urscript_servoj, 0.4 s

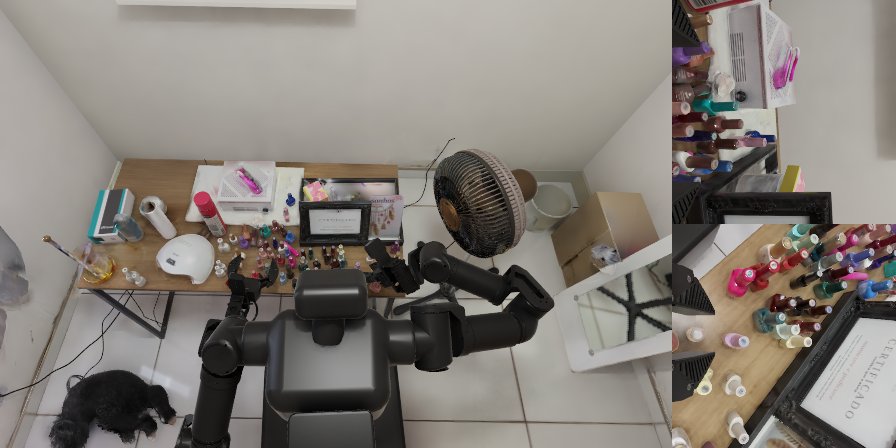R joints -25 -72 36 -147 -111 55 -48, 305 -138 123, 38 33 -86, 65 -76 0, 34. L joints 47 14 10 -142 13 16 -3, 375 244 125, 95 -12 -29, -14 -99 -3, 108. Camera -197 -9 1361, 49 -1 -87, -3 -100 0
servoj([-0.4367, -1.2537, 0.6197, -2.5737, -1.9366, 0.9561, -0.8407]) # right
rq_move(175) # right
servoj([0.8253, 0.2499, 0.1772, -2.4746, 0.2308, 0.2726, -0.0478]) # left
rq_move(0) # left

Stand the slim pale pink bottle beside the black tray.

servoj([-0.4181, -1.2021, 0.6130, -2.5482, -1.9397, 0.9827, -0.8839]) # right
rq_move(174) # right
